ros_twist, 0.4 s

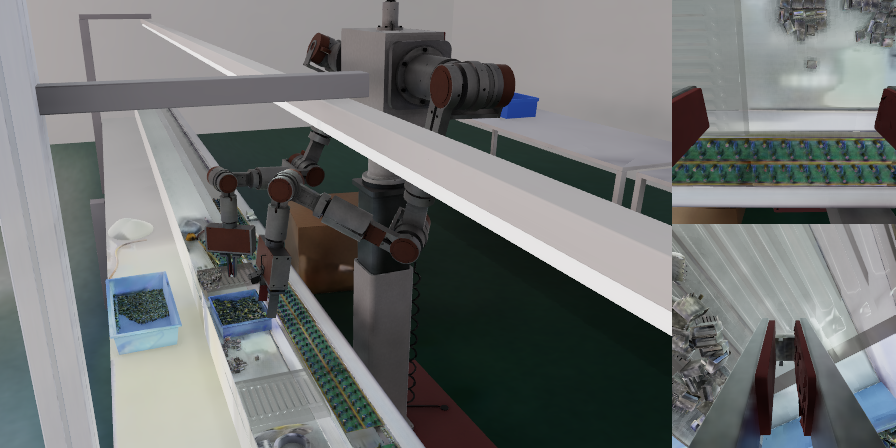R 406 -263 63, 0 1 -100, -85 53 0, 8. L 415 198 174, 15 -1 -99, -3 -100 1, 84. Base. Camera 758 1536 886, -34 -87 -34, -93 37 0

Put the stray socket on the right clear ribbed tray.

right_twist: {linear: {x: -0.012, y: -0.008, z: -0.051}, angular: {x: 0.00, y: 0.00, z: 0.00}}
right_gripper: {position: 0.000}
left_twist: {linear: {x: 0.000, y: 0.000, z: 0.000}, angular: {x: 0.00, y: 0.00, z: 0.00}}
left_gripper: {position: 0.084}
cmd_vel: {linear: {x: 0.000, y: 0.000}, angular: {z: -0.003}}
